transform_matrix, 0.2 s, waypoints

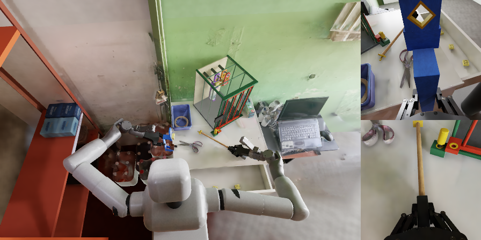R 363 -380 26, 49 66 -57, 81 -58 1, 18. L 387 65 143, -19 -87 -46, -98 21 -1, 30. Camera -133 -25 1241, 52 -1 -85, -5 -100 -1
right matrix: 0.324 0.811 0.486 0.363 0.470 -0.584 0.662 -0.380 0.821 0.014 -0.571 0.026; gripper: 0.018
left matrix: -0.106 -0.977 -0.187 0.387 -0.445 0.214 -0.869 0.065 0.889 -0.009 -0.458 0.143; gripper: 0.030

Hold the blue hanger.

right matrix: 0.325 0.812 0.485 0.363 0.469 -0.584 0.663 -0.380 0.821 0.011 -0.570 0.022; gripper: 0.035
left matrix: -0.105 -0.977 -0.186 0.387 -0.446 0.214 -0.869 0.065 0.889 -0.008 -0.458 0.143; gripper: 0.000
